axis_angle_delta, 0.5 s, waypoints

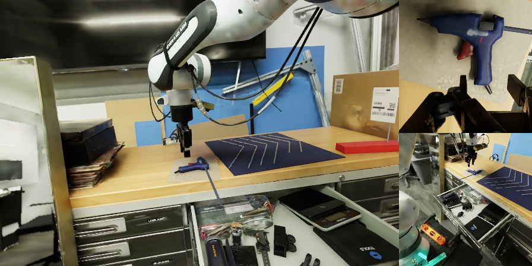R 713 200 77, -1 0 -100, -100 5 1, 51. Camera 73 357 298, 92 -31 -23, -33 -94 -7

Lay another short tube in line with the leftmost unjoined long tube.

position: 2.9 -17.1 -0.2; rotation: -0.90 -0.36 -0.24 14.9; gripper: 5.0
